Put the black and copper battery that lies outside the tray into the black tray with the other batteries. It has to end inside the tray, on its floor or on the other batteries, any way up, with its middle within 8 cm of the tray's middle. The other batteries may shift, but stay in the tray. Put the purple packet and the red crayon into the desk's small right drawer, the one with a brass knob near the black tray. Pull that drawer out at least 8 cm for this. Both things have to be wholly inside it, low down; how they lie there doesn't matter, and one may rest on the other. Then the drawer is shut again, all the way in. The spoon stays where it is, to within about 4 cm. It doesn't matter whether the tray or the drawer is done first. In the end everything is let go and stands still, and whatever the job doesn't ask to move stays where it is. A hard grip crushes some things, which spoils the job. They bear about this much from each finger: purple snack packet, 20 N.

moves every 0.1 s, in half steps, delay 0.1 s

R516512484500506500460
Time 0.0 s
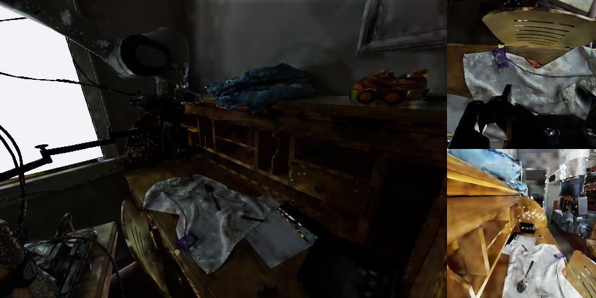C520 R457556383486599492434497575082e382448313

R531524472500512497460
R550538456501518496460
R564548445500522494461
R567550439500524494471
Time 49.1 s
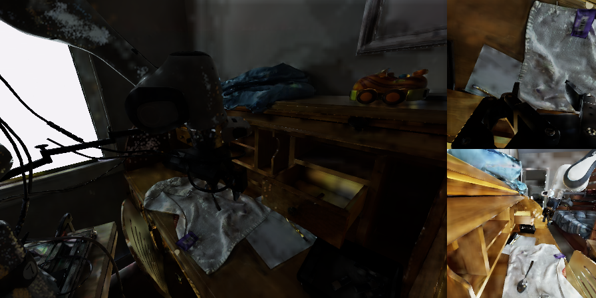C520 R496576356513597518416501555062e394449314

R426548503489496503500
R418558506487496504500
R432544503490498504500
R434548504490498504500
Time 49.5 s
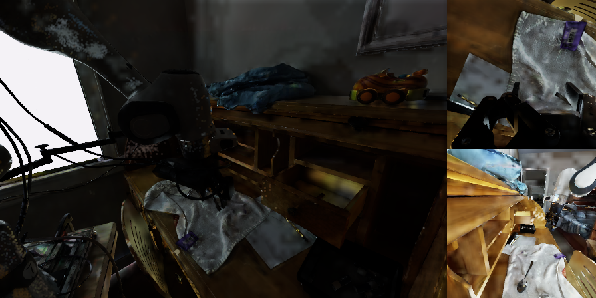C520 R488583357510598515414501552062e394449315

R435556506490496504500
R426566508489496506500
R441554506490498504500
R439558507490498504500
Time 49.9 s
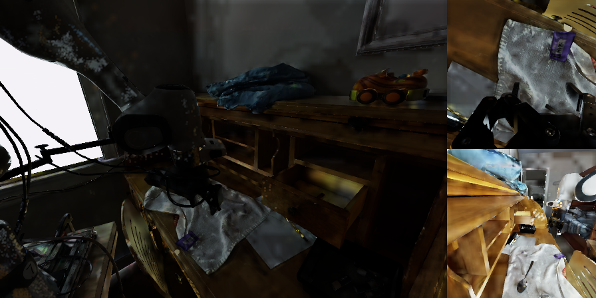C520 R480591359507599512413500549062e396450317

R442556507492498503500
R439558507492496503500
R442554507492498503500
R456538501493498504500
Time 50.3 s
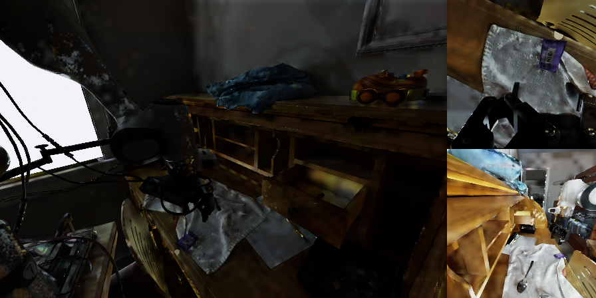C520 R473599361505599510412500547062e399451319

R463530500494500503500
R467526499493500501500
R467524499493500501500
R466524500493500501500
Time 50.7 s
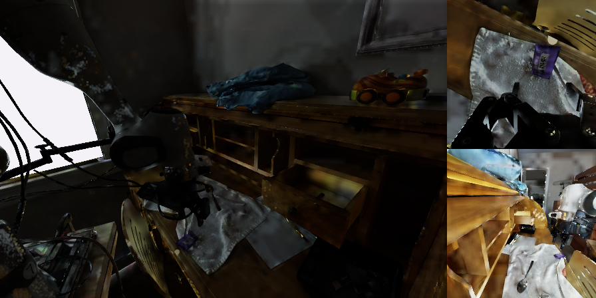C520 R470603362504600508411500546062e402452321

R469522500
R470520499496500501500
R470518499
R470518499496500501500
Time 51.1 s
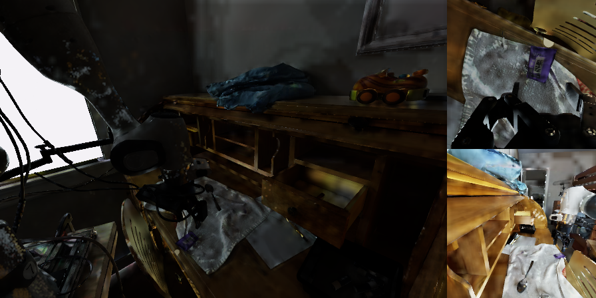C520 R468605363503600507411499545062e404452322

R475514497
R476510496
R480506494
R482504493
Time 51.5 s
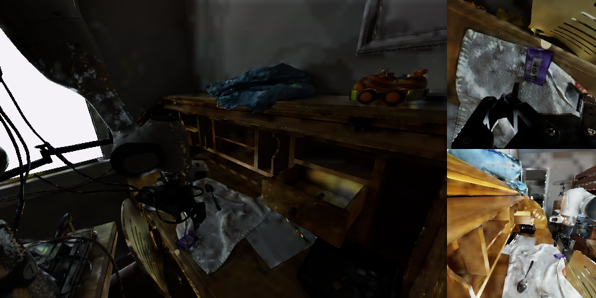C520 R467607363502600507410499544062e405453323

R483502494
R483502494
R484500493
R490498493
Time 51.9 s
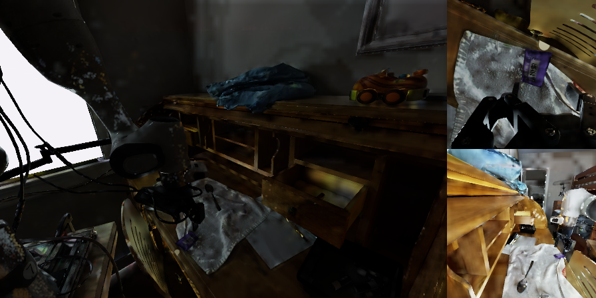C520 R465608363502600506410499544062e405453323

R496496493
R500494494
R501494496
R501494499
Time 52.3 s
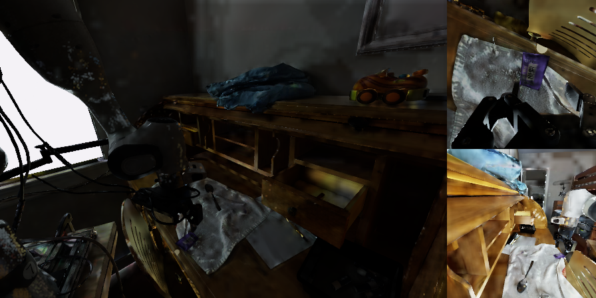C520 R465608363502600505411500545062e405453323

R500496500
hold
hold
hold
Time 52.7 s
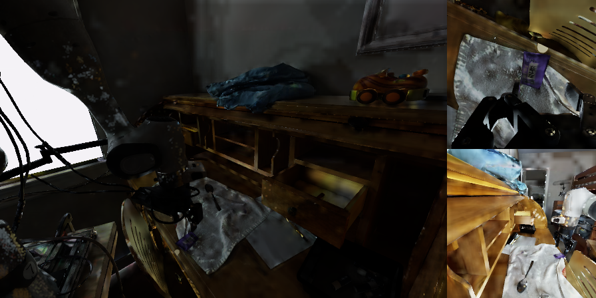C520 R465607363503600505411500545062e404452322

hold
R501514493499512501500
R503528483499526501500
R504546482499526501500
R506558486500520500500
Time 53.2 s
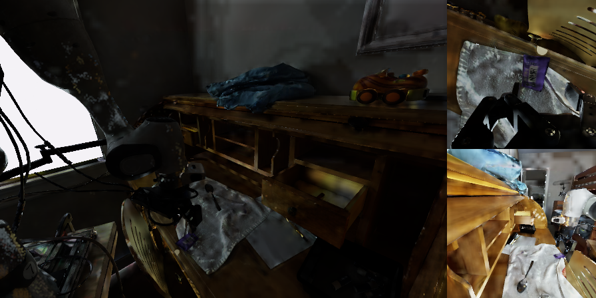C520 R465608360503600504415500553062e406453323

R506562494501514501500
R506550500501508501500
R507544504
R510536507
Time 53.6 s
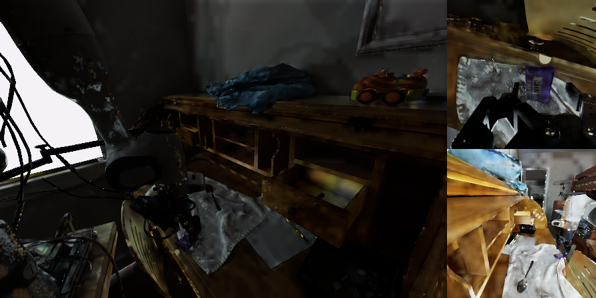C520 R464615359503600504418500557062e411455324

R511534508
R513534510
R513534510
R514536511
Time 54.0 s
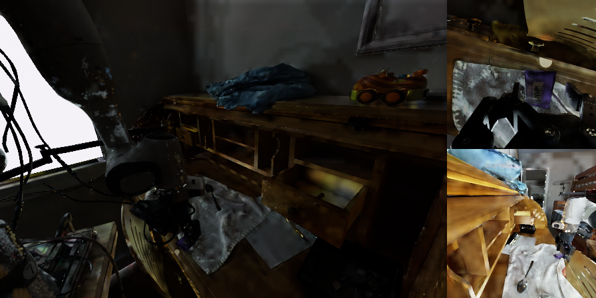C520 R464617359503600504418500557062e414456326

R516534510
R516530510
R514524509
R514518509
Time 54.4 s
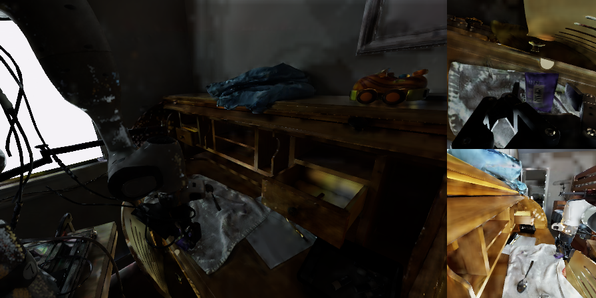C520 R464620359503600504418500557062e417458327

R513516507
R513514507
R511514508
R510514507
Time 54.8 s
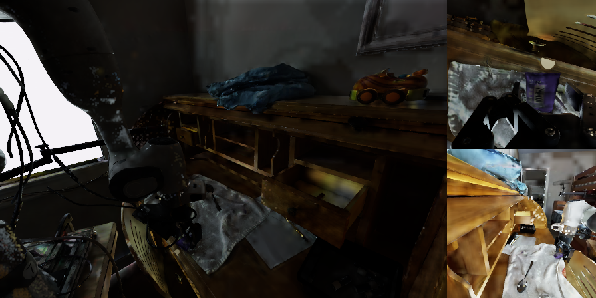C520 R465620359503600504418500558062e418458328

R507510504
R504506501
R501502501
hold
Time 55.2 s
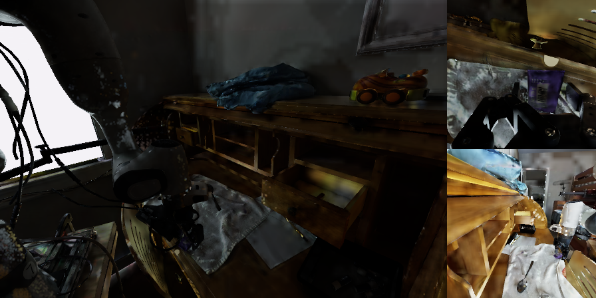C520 R466622360503600504418500558062e420460329

hold
R499496499
R499496499
R499496499
R499496499
R499496499
R499496499
R499496499
R499496499500500500479
R499496499500500500479
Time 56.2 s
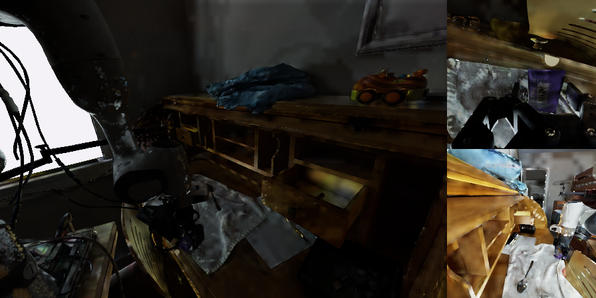C520 R466622360503600504418500558058e420460329

R499496499500500500482
R497498497500500500492
R494502497
R494502497
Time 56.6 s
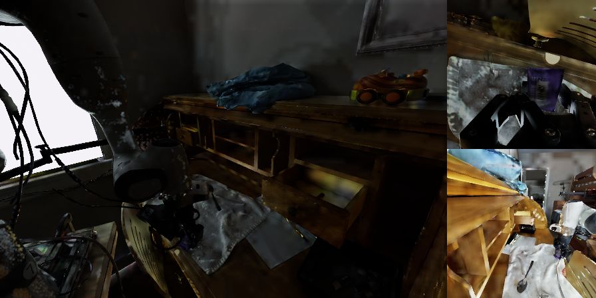C520 R466622360503600505418500558040e420460328

R496500499
R496500499
R496500499
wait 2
R499478499
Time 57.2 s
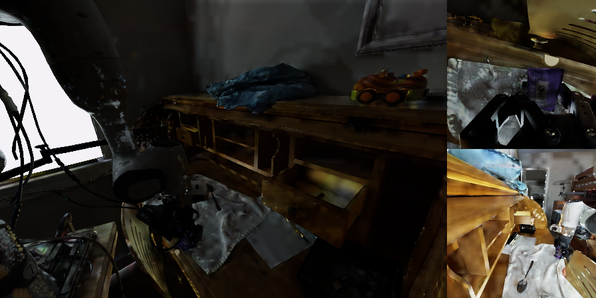C520 R466622360503600505418500558040e419459328

R499454499
R499428499
R499408496
R500424494
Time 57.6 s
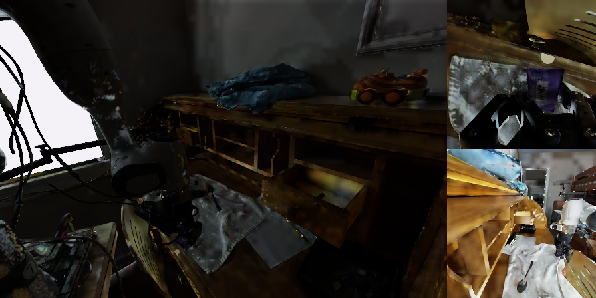C520 R465616360503600504418500557040e414456326

R499448493
R499474493
R499492493
R501498496
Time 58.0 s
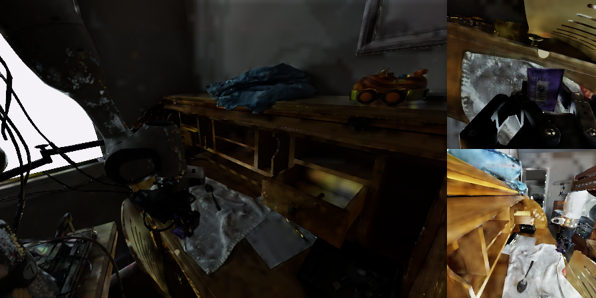C520 R465609360504600504418501558040e406453322

R504500499
R504498501
R504498501
R504498504
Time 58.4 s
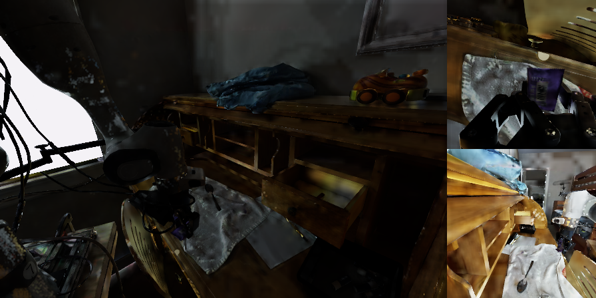C520 R465609359503600504418500558040e406453322

R504498504
R504498504
R504498501
R504500501
hold
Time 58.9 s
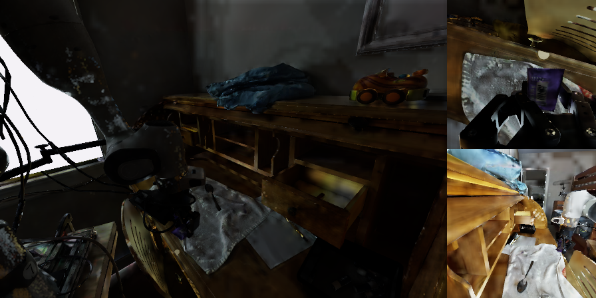C520 R465609359503600505418500558040e406453322

hold
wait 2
R514478506503504497500
R530456513506506494500
R552418521511508489500
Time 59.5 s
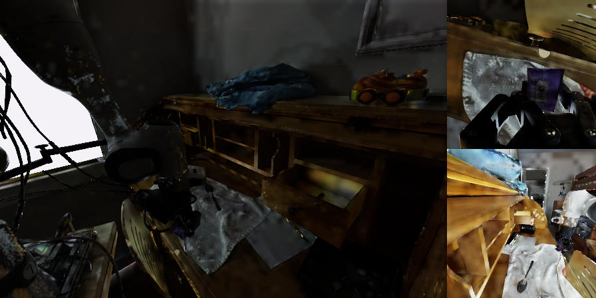C520 R467608360504600506419500559040e404452321

R569390527516510484500
R578370530517510483500
R581364530517510483500
R583366527516510484500
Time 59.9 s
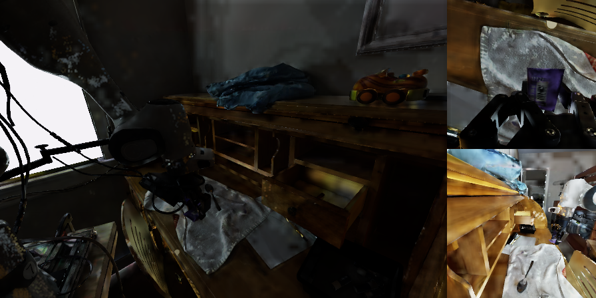C520 R479591365512598513423501563040e396450318

R588370523516510484500
R592378518516510484500
R598382516517512483500
R605390511520512483500
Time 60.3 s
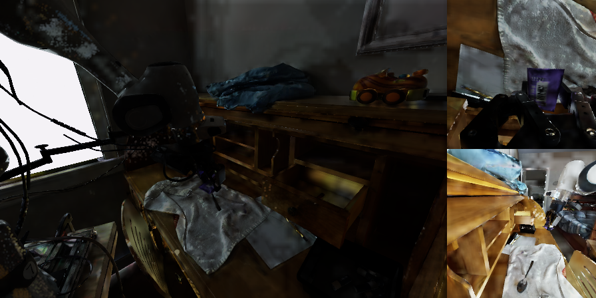C520 R493571369522595521427502568040e389449315

R610396509521514482500
R619406500523516480500
R627414494524516479500
R623440487518512482500
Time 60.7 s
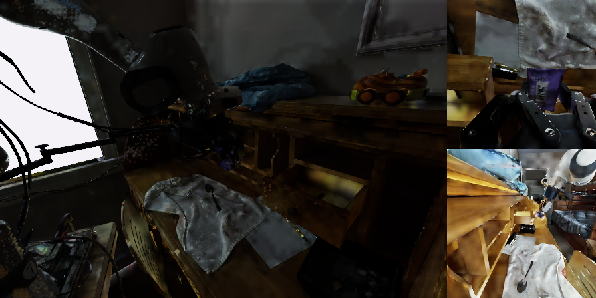C520 R509553369534589530432500574040e389449313

R617464482511508486500
R613486480506506492500
R591500489503504494500
R589514482
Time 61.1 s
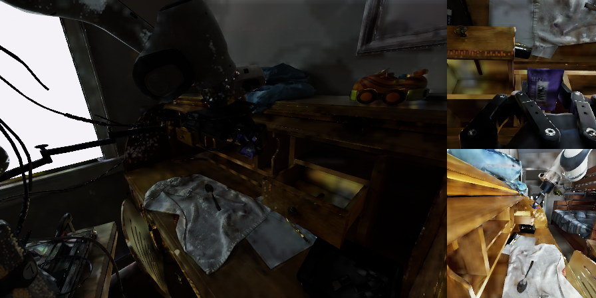C520 R523546366540585534435500576040e393449314

R589524473500502497500
R598528462500502497500
R582528469
R585530466500502500500
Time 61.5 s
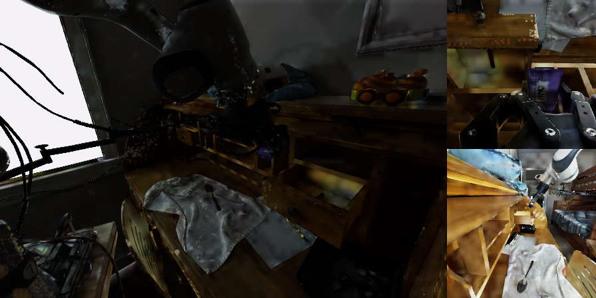C520 R533547361542584535436500577040e401451315

R588532463
R595532459501502499500
R581530465
R579546469
